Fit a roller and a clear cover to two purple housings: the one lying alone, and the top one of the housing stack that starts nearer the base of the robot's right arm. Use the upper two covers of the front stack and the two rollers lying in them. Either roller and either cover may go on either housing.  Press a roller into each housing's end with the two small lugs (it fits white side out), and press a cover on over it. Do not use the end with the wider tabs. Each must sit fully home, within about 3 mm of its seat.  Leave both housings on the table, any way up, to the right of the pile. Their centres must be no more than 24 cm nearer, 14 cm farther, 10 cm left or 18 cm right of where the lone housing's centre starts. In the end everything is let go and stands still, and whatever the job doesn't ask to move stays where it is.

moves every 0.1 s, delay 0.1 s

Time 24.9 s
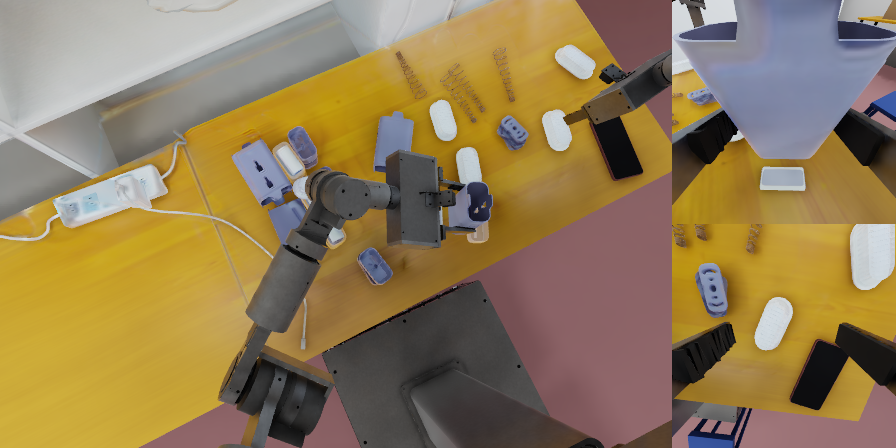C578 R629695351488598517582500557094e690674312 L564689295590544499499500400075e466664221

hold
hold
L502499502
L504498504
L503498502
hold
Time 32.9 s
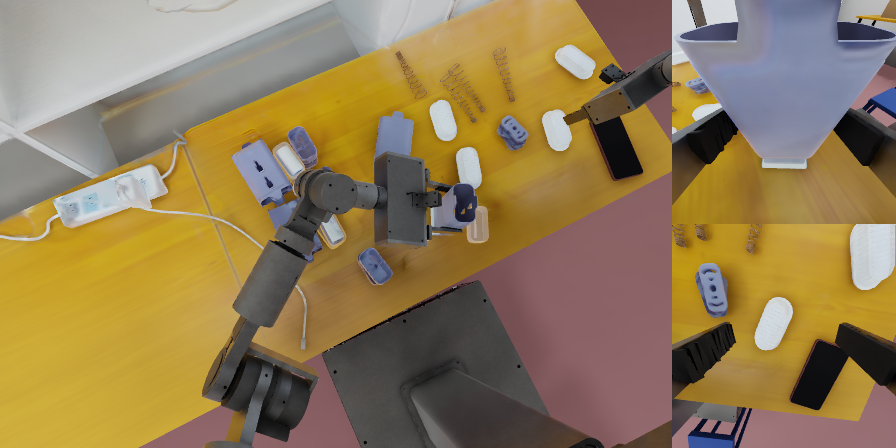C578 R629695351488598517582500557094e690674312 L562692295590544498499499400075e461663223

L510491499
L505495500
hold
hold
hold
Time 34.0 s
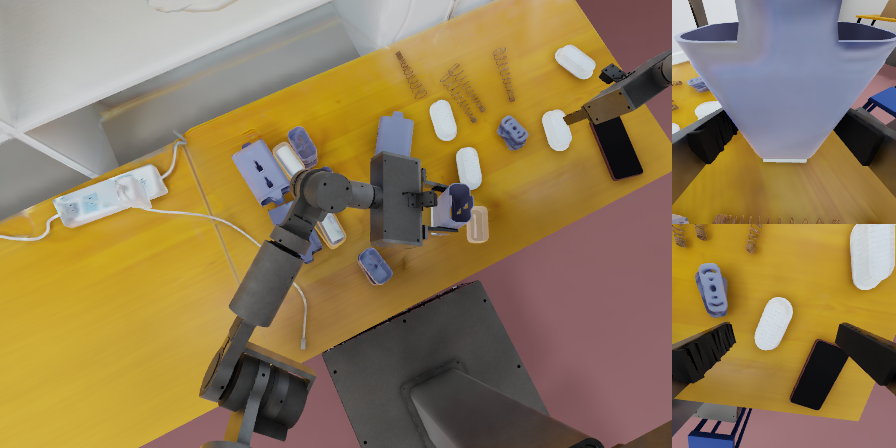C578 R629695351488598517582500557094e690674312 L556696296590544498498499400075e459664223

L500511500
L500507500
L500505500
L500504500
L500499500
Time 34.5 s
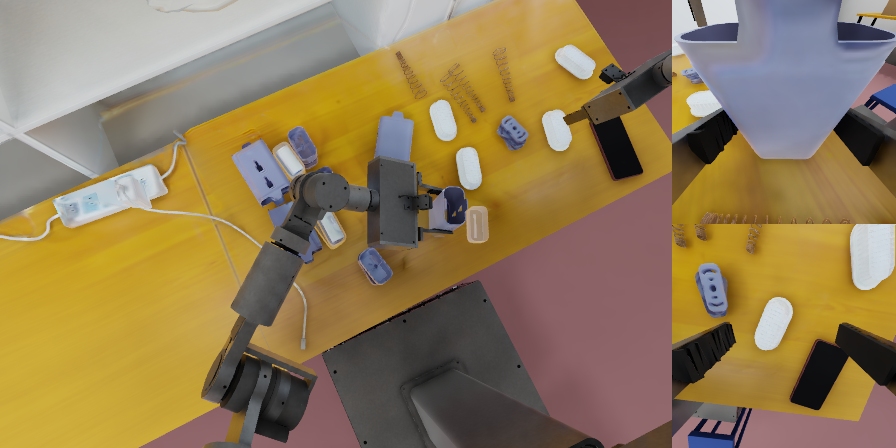C578 R629695351488598517582500557094e690674312 L556700296590544498498499400075e460664222

L500495500
L499499500
L499504500
L500505500
L500505500e499497503
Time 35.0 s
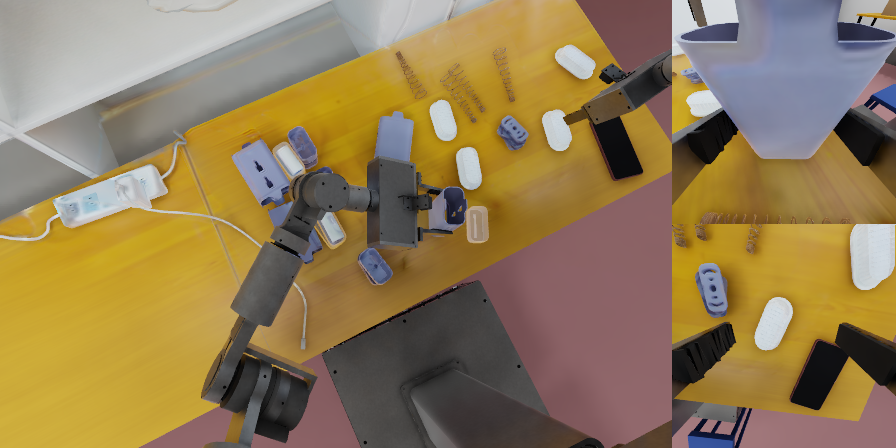C578 R629695351488598517582500557094e690674312 L556700296590544498499499400075e459664222

L500503500e498497503
hold
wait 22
L500501500
L500502500
L500503500
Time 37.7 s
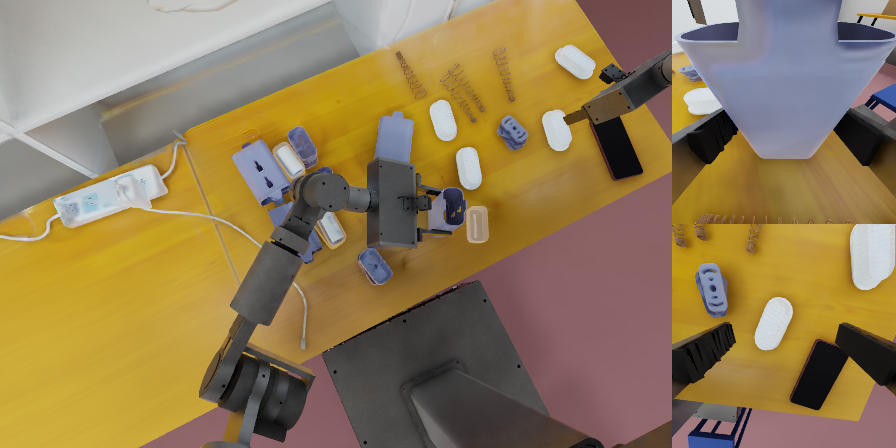C578 R629695351488598517582500557094e690674312 L556701296590544498499499400075e459664222

L500503500
hold
hold
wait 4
L500497500
L500493500
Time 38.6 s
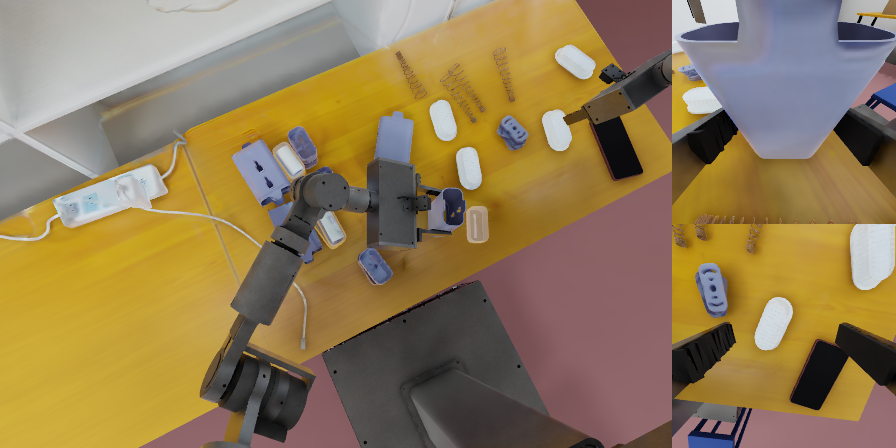C578 R629695351488598517582500557094e690674312 L557701296590544498498499400075e459664223

L500490500
L500487500
L502482500
L505479501
L517482501
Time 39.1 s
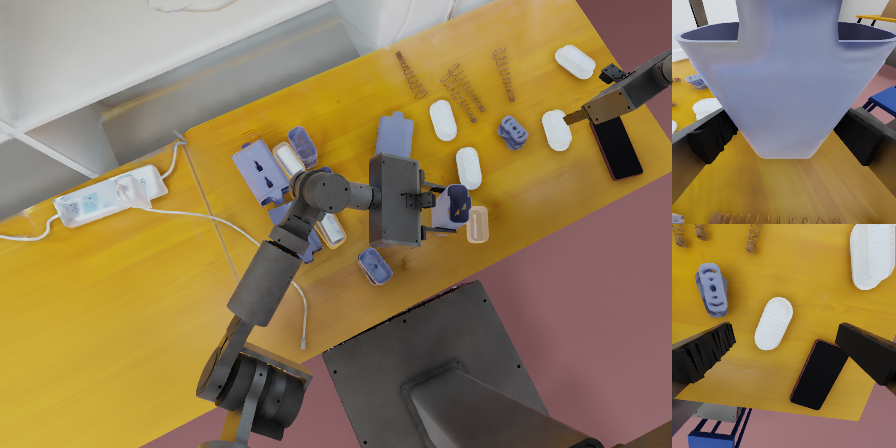C578 R629695351488598517582500557094e690674312 L557693296590544498499499400075e459663223

L528486500
L523490499
L515493499
L507496500
L502499500
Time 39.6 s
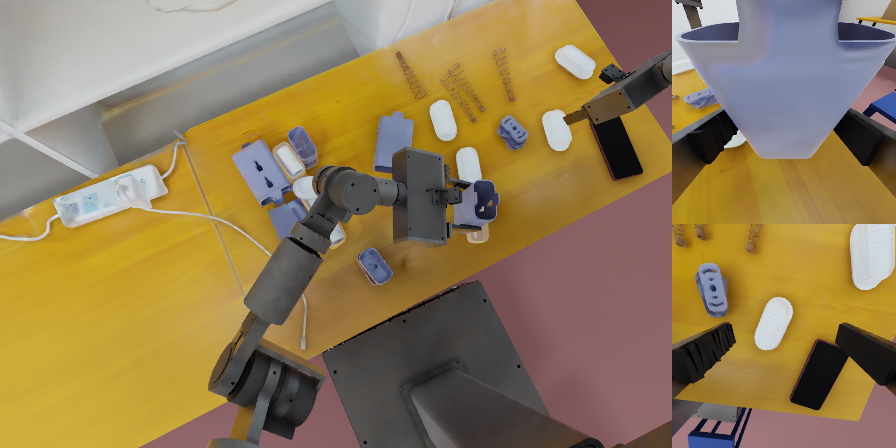C578 R629695351488598517582500557094e691674312 L567689296590544498499499400075e463661225

hold
hold
R498500498499500502500
R496501495499500504500
R491502489496500508500
R486503484494500512500
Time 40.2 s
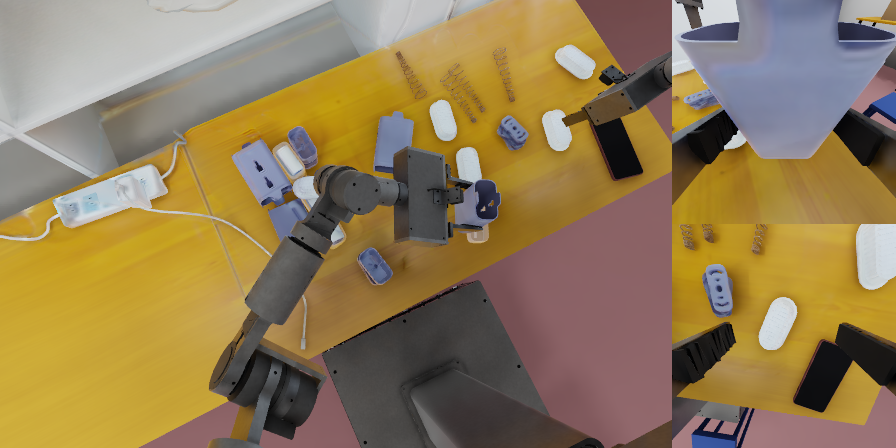C578 R627695349481597514582508557094e692676308 L567689296590544498499499400075e464660225

R482505479492501517500
R479506475491500520500
R483506478492500516500
R486505481493500513500
R490503487495500509500
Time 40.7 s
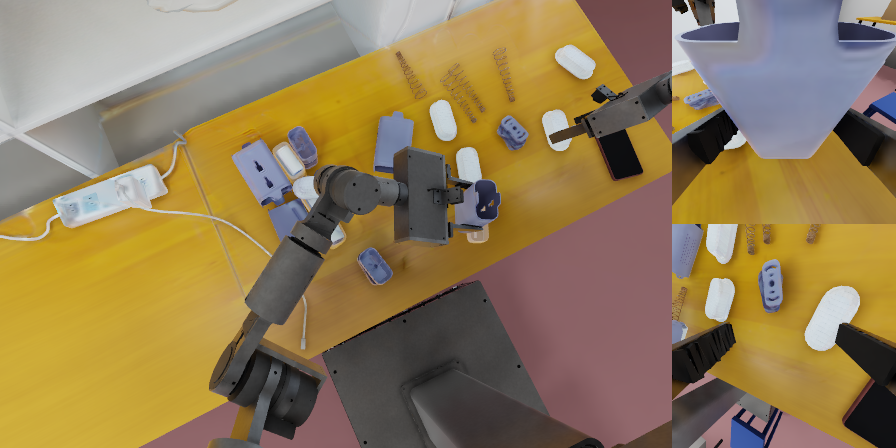C578 R616697338451587501574541553094e695682296 L567689296590544498499499400075e464660225

R495502492497500505500
R497501497499500503500
hold
hold
hold
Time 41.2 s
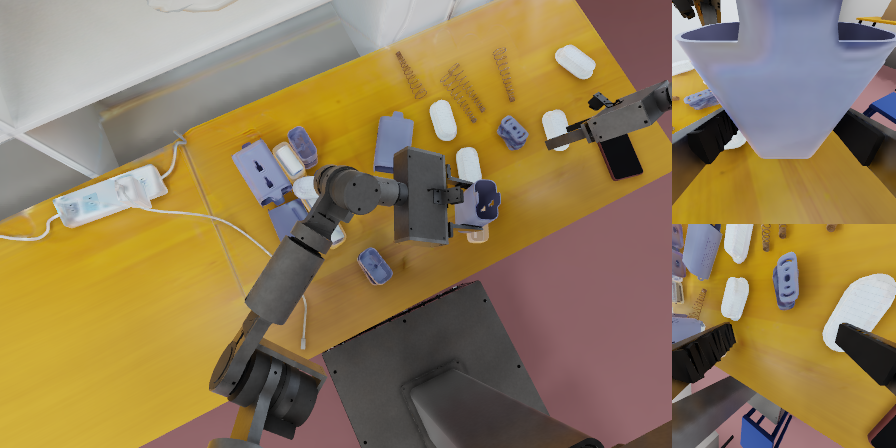C578 R615698336447585498572546552094e696684291 L567689296590544498499499400075e465660225

hold
R500500500500500500495 L505499500
R500500500500500500495 L510499499
R500500500500500500491 L521499497
R500500500500500500491 L531500495
R500500500500500500491 L534500494
R500500500500500500491 L534500494500501500490
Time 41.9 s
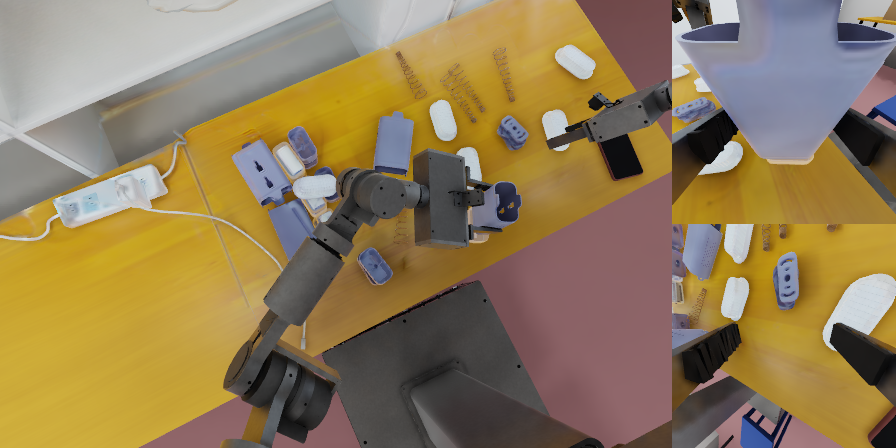C578 R615698336447585498572546552080e696684291 L580689294590544498499499400075e471658226

R500500500500500500491 L524500496e513489505
R500500500500500500491 L515499498e505492505
R500500500500500500491 L505501499
R500500500500500500491
R500500500500500500491
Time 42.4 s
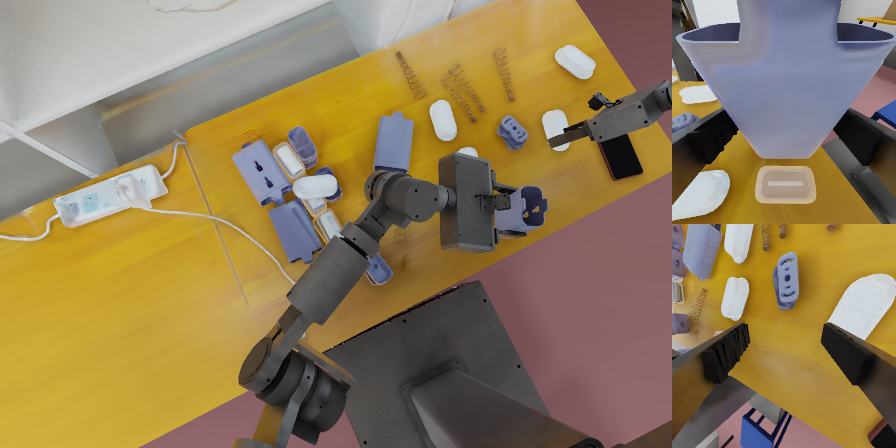C578 R615698336447585498572546552064e696684291 L587689293590544498498499400075e476655227

R500500500500500500491
R500500500500500500491
R500500500500500500491
R500500500500500500491
R500500500500500500493
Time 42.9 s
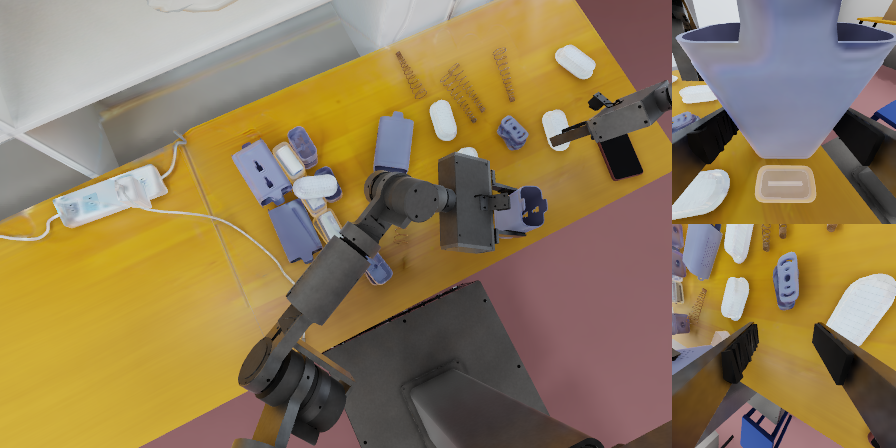C578 R615698336447585498572546552047e696684291 L587689293590544498498499400075e476656227

hold
hold
hold
L496500500
L492501500
L483503501
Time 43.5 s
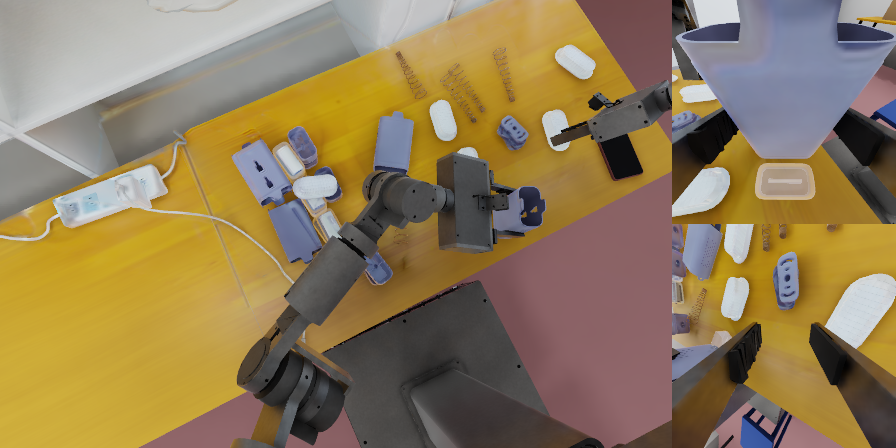C578 R615698336447585498572546552045e696684291 L586689293590544498498499400075e474656226

L475504501
L480508501499500500490
L487512501e489501501
L494511500e493500502
L498511501
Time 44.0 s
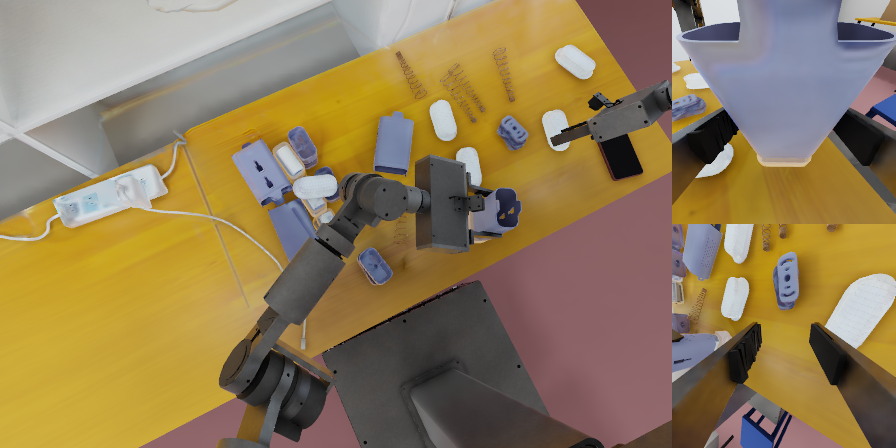C578 R615698336447585498572546552045e696684291 L577693293590544497498498400075e468658226

L500509500
L500506500
L500506500
L500506500
L500507500
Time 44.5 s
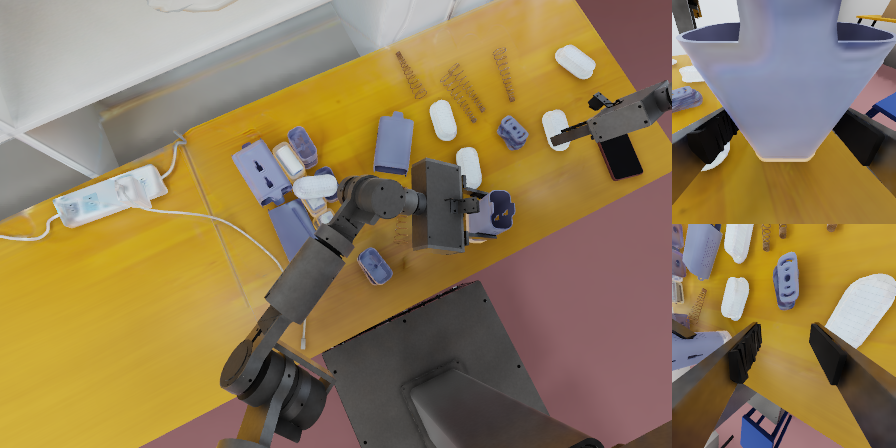C578 R615698336447585498572546552045e696684291 L577697293590544497498498400075e468659226

L500507500
L501503500
L500502499e497498502
L500502499e496498502
L499503500
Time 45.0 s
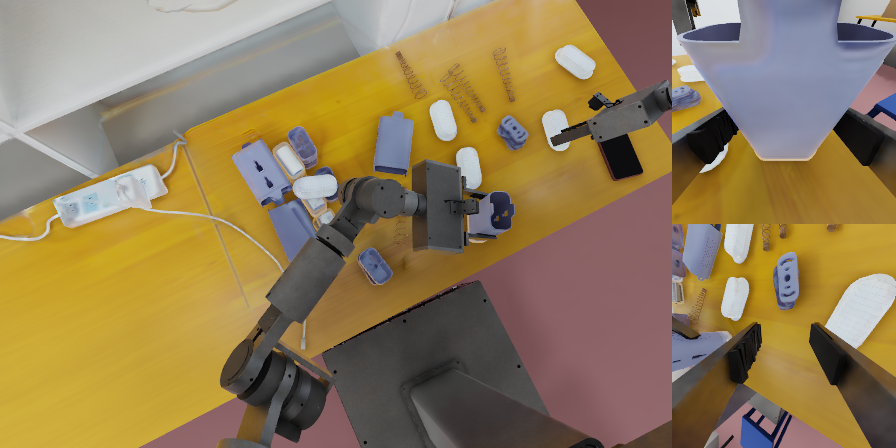C578 R615698336447585498572546552045e696684291 L577698293590543497497499400075e468658226

L499502500
L499502500
L499502500
L499502500
L499502500
L499502500
L499502500
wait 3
L499498500
L499494500
L498487500504501502490
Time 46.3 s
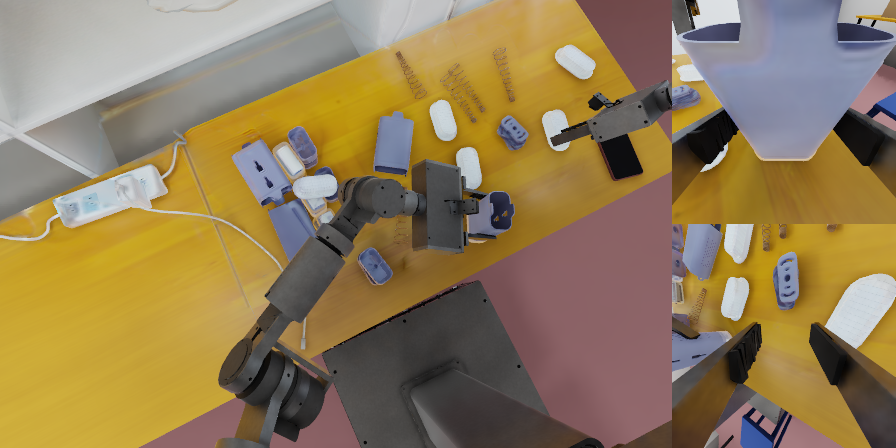C578 R615698336447585498572546552045e696684291 L577698293590544497498498400075e467658226

L498481500507501504490
L496487501511502507490
L494494501516504510490
L495498500512503508490
L497500500508502506490
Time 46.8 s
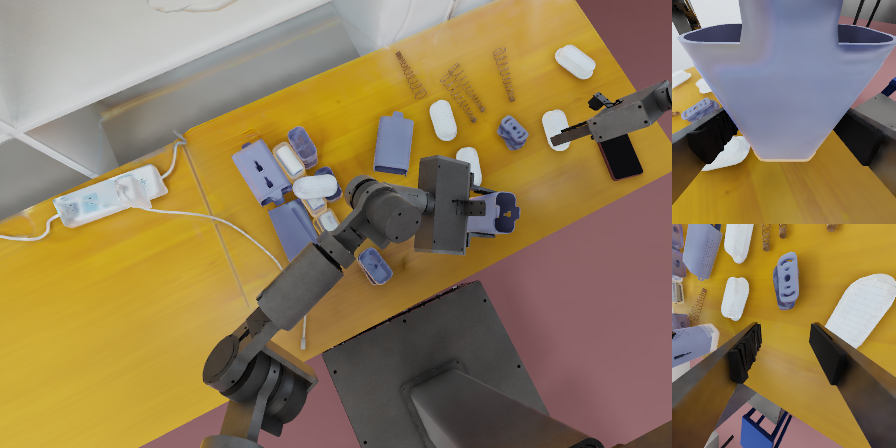C578 R615698336447585498572546552045e696684291 L575692293583555504492519402075e462658227

L498500501505501503490
L499499500
hold
hold
hold
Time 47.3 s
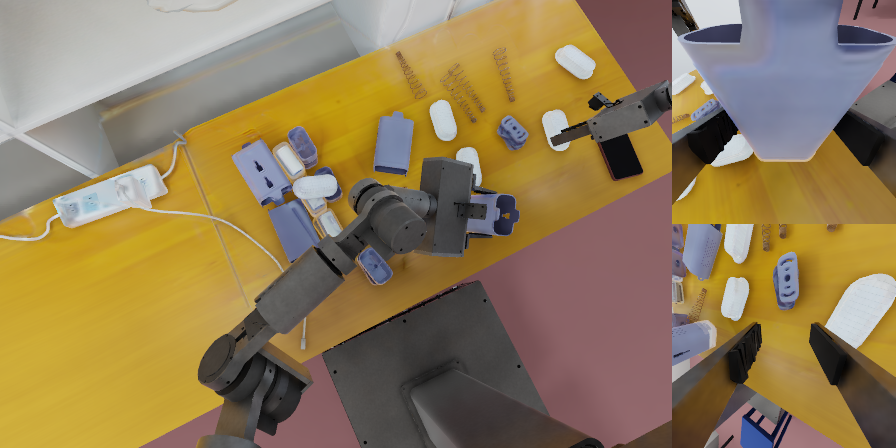C578 R615698336447585498572546552045e696684291 L574692293582557505490523403075e461657228

L499500501503501503490
L498500501506502505490
L495500500514505511490
L492501500520508516490
L491504501523511521490
L489507502525513525490
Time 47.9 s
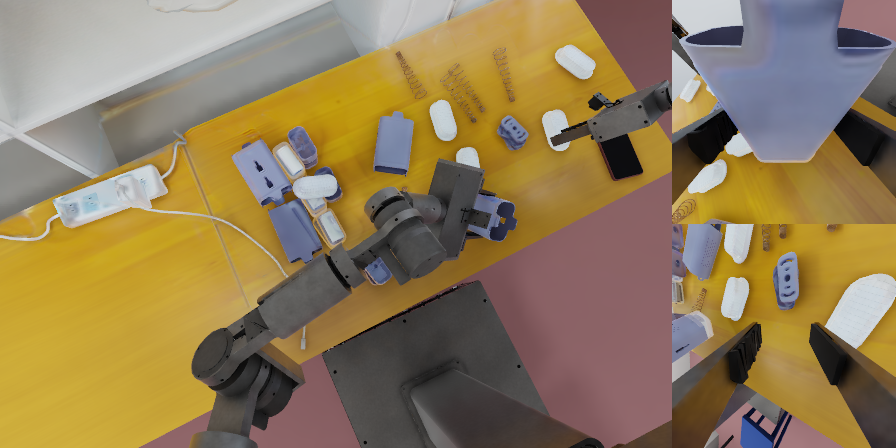C578 R615698336447585498572546552045e696684291 L571694294565574516470545416075e461653231

L489509501523515526490
L490512500521517527490
L490513501519518528490
L490514501517518530490
L490514501514519531490
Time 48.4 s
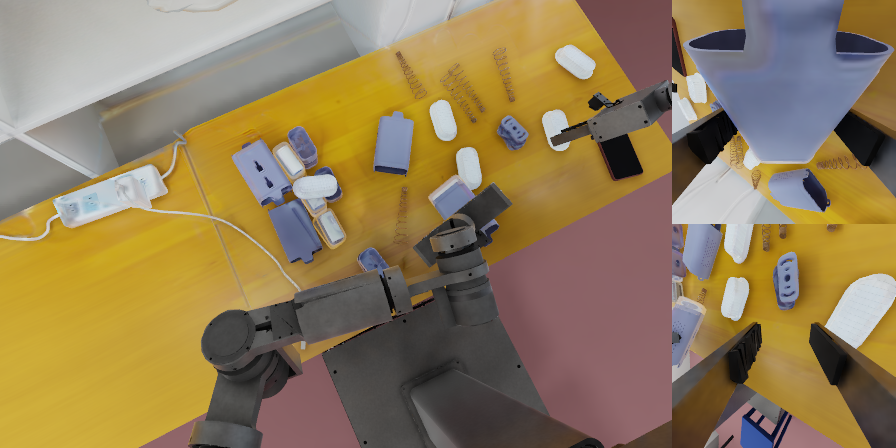C578 R615698336447585498572546552045e696684291 L564701294527590534422541453076e470642237

L490514501511519531490
L492513501508517527490
L494513500505514523490
L497513500503508515490
L500512500501504507490
